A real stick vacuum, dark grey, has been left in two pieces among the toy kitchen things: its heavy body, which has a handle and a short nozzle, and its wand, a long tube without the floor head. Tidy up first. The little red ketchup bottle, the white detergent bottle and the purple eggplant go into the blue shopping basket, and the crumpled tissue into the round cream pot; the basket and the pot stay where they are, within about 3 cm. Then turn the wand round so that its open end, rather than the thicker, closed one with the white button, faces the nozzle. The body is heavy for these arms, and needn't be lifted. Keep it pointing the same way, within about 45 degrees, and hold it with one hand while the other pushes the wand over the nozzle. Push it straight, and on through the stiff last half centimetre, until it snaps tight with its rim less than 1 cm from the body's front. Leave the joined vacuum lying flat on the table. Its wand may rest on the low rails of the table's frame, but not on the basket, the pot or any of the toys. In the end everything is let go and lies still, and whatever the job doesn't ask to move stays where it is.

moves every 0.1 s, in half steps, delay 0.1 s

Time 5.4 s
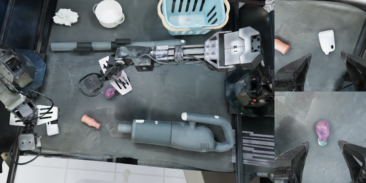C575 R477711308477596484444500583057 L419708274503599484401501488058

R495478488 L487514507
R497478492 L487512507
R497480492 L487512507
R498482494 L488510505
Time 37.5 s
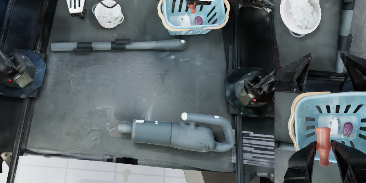C575 R551687386479593531598520508027 L451690377512599500507499400056

R479634516
R470630502
R470622496
R474602496
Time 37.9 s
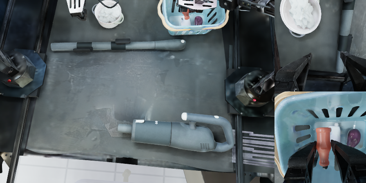C575 R549705389479593531598520506027 L451690377512599500507499400056

R478586496
R484564495
R488548495
R492532495498498498514
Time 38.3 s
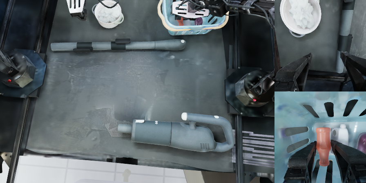C575 R546717389479593531598520506027 L451690377512599500507499400056

R494522494498498498514
R494518494498498498512
R496516494
R496516494
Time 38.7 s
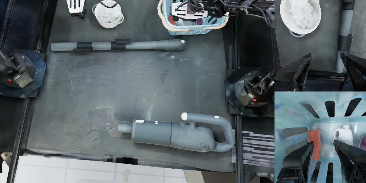C575 R545718389479593531598520506040 L451690377512599500507499400056

R496516494
R496510496
R498506498
R500506498
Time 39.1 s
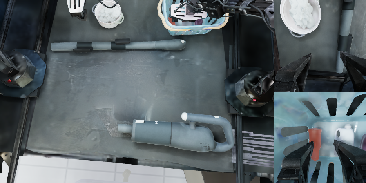C575 R545719388479593530598520507040 L451690377512599500507499400056

R500506500
R500504500
R502504500
R504504500
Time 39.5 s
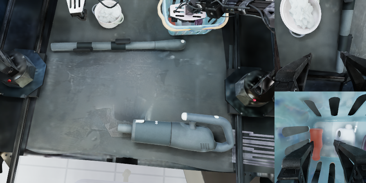C575 R544719388479593530598520507040 L451690377512599500507499400056

R504504502
R504502502
R504502502
R504502502
R504502502
R504502500
R504502500
R508490499 L504502498500500504500
R510478499 L508504495
R518442501 L521510488501500510500
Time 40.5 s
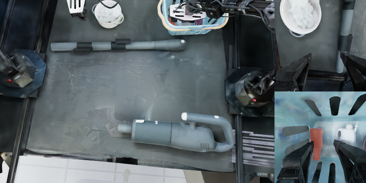C575 R544719388479593529598519507040 L451690377511599500507499400056

R521406506 L531516484499502514500
R523364512504500506500 L542524473500502520500
R523342514506500506500 L552530468500504524500
R523346480503490510518 L561534463498504528500
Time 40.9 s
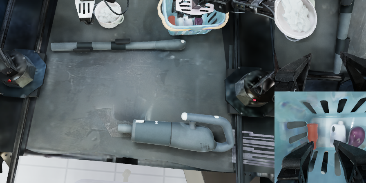C575 R550706386482595527598517507040 L456694373501600499507499400056

R520358446499478514518 L567536459499504532500
R510402403492464521510 L565536461501504532500
R504444373488454525500 L559532463500504530500
R501478356484450525500 L552528468500502526500
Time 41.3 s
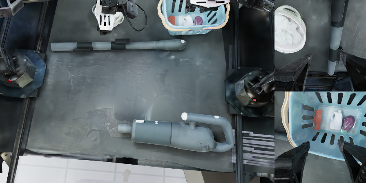C575 R553687375471594519594525523057 L468701366482598499505500400056

R500488350484450525500 L546522472500502522500
R500496348482450524500 L540518477499502518500
R498500346482450524500 L536514479501502516500
R496508346482448524500 L527508484501500514500
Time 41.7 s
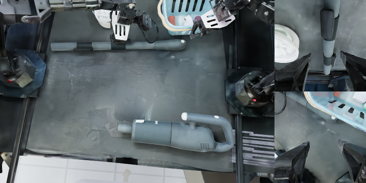C575 R554686345455589494576542550057 L477706361468595499503500400056

R498510346482448524500 L521504488501500510500
R500518346480446524500 L515500493500500506500
R500520346480446524500 L512496495500500504500
R500522350480448522500 L506494498
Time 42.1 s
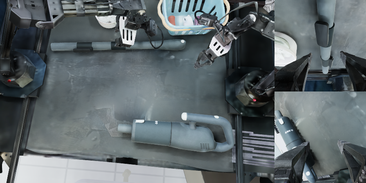C575 R554689322450582472553555564057 L480708359463593499502499400056

R500524354482450522500 L502490500
R500522372483456519500 L500490500
R501520388483462517500 L500490500
R501514412487470513500 L500490500
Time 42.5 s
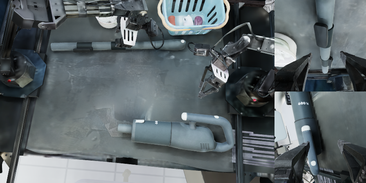C575 R555694295453571447522567570057 L480708359462592498502499400056

R500512428489476509500 L502490500
R498508450492484507500 L502492502
R499506464494490504500 L500494500
R499502482496494502500 L500494500
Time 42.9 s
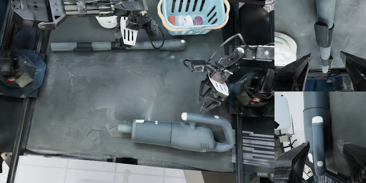C575 R555696285457566439511571569057 L480708359461592499503500400056

R499500490 L500494500
R498500494 L500494500
R498498496
R498498496
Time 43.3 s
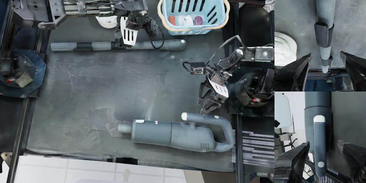C575 R555696285457566438510572569057 L480708359462592499503500400056

R498498496
hold
hold
hold
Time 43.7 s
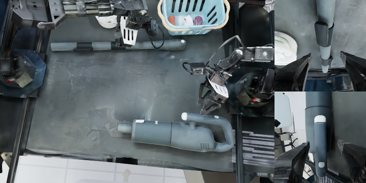C575 R555696284457565438510572569057 L480707359462593499503500400056

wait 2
R494504494 L494510500
R489506489498502500500 L490522499
R480516477 L478544498
R476524470496502500500 L470562496
